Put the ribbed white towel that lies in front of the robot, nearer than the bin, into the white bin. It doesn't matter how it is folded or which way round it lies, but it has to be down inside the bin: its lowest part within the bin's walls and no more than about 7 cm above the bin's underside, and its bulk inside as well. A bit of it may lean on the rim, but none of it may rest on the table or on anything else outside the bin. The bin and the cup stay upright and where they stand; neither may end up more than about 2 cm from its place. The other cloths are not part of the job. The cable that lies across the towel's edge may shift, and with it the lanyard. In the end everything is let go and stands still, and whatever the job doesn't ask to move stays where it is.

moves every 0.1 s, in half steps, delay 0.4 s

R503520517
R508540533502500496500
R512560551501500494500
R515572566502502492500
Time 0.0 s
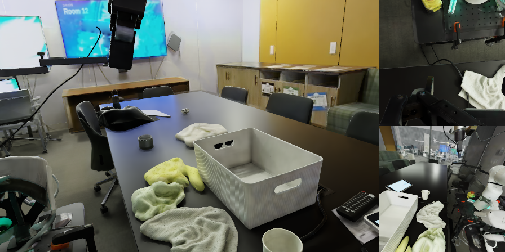C518 R482510321473596494469497595090e381442315

R515572568502502492500
R515574568502504492500
R513574567503504490500
R513574567503504490500
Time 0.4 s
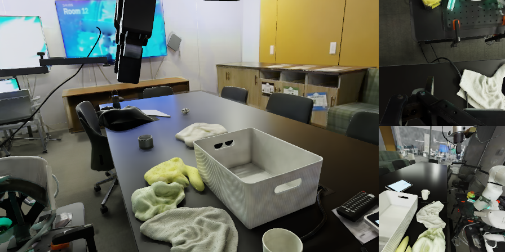C518 R483515325474597494468497595090e381442316

R512574569503504490500
R514574570503504490500
R514574570502504492500
R514576570504504493500
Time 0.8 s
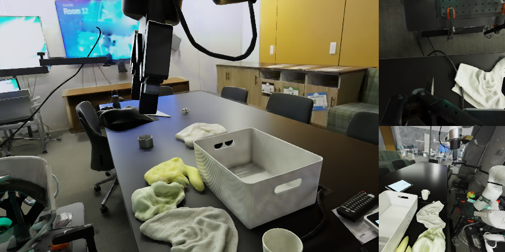C518 R485526334478597494467498594090e383441316

R514576570504506493500
R515576568504506493500
R515576568502504492500
R515576568502504492500
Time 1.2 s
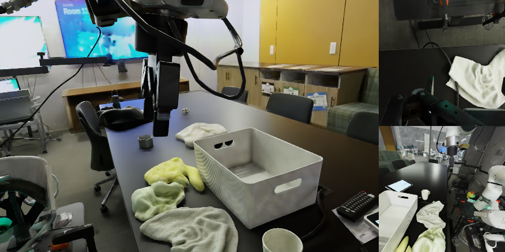C518 R487537344482598495467499594090e386441318

R514574570502504492500
R514576570504504493500
R515576568504504493500
R515576566504506493500
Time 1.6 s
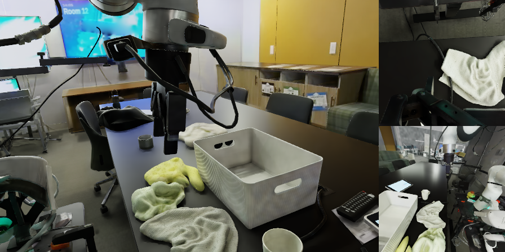C518 R489548353485599496467499594090e391440320

R514580565504506493500
R515582564504506493500
R513582563504504493500
R512584560504504493500
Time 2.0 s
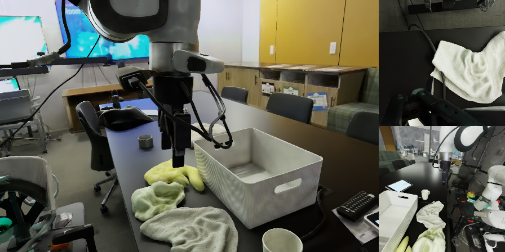C518 R491559362489599497467499594090e398440324

R513586558504504493500
R512588556504504493500
R511590553502504492500
R511592548502504492500
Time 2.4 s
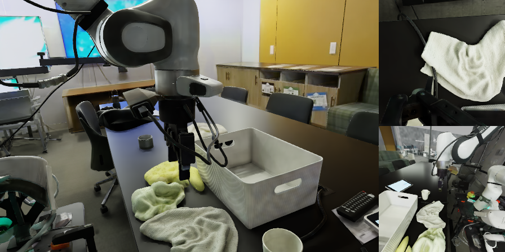C518 R492569370493600498467500595090e405440328

R510592546502504492500
R511594539501504494500
R511596535
R513588531
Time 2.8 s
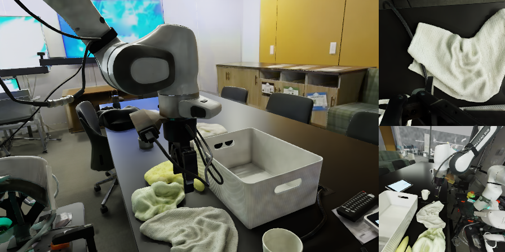C518 R494584379497600499468499595090e416443335

R516590531
R519586530
R519570525
R519564521
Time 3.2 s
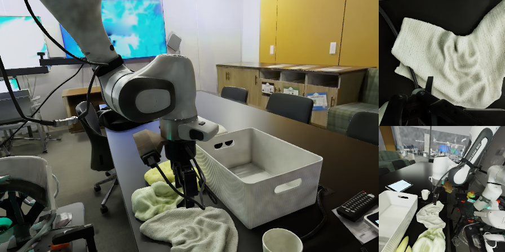C518 R494597383499600501469499595090e426447341

R519556516
R518550514
R514536512
R515532510
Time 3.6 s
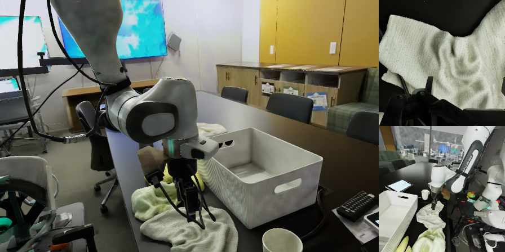C518 R494608386499600500469499595090e434452347

R514526507
R515524506
R513524505
R513520505
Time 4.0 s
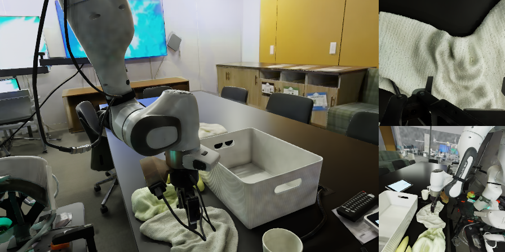C518 R494615387498600501469499595090e440457350

R513520505
R513520505
R513516505
R513512505
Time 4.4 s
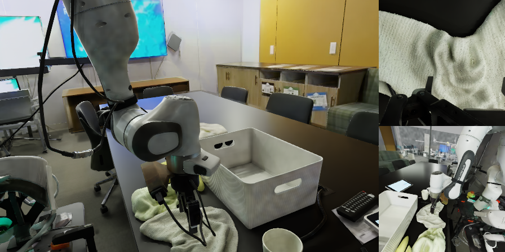C518 R495619388498600501469499595090e442459352

R513508505
R513504505
R510502503
R506502501
